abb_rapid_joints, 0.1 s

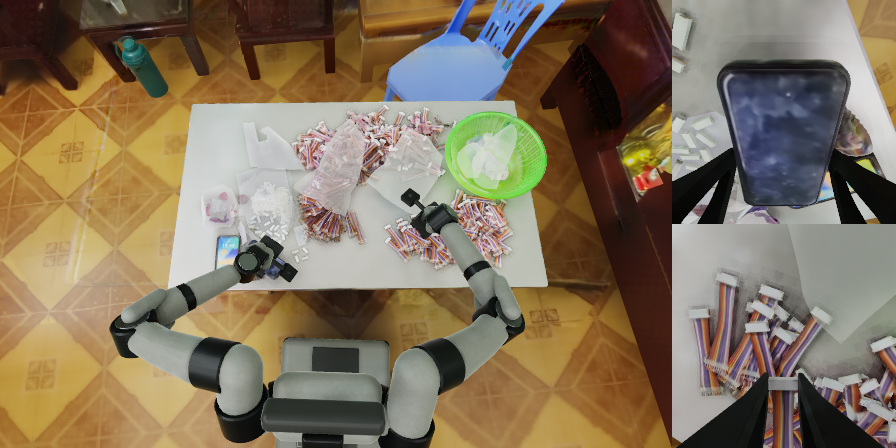R joints -42 46 -46 -87 23 57 -38, 500 -257 72, 15 17 -97, 71 -71 -1, 20. L joints -46 62 -74 -115 -39 21 -64, 379 222 55, 10 16 -98, -85 53 0, 67. Camera 67 -21 1280, 33 2 -94, 3 -100 -1
T_ROB_R: MoveAbsJ [-41.8,46.2,-46.4,-87.1,22.9,56.5,-38.1], vmax, fine, tool0;
T_ROB_R: g_MoveTo 20.4;
T_ROB_L: MoveAbsJ [-45.7,62.3,-73.9,-115.2,-39.3,21.0,-64.1], vmax, fine, tool0;
T_ROB_L: g_MoveTo 67.1;

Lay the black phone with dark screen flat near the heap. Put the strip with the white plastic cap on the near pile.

T_ROB_R: MoveAbsJ [-42.7,46.8,-45.7,-84.2,21.3,53.7,-40.7], vmax, fine, tool0;
T_ROB_R: g_MoveTo 12.9;
T_ROB_L: MoveAbsJ [-45.8,56.2,-75.2,-116.6,-39.8,29.5,-68.4], vmax, fine, tool0;
T_ROB_L: g_MoveTo 61.7;
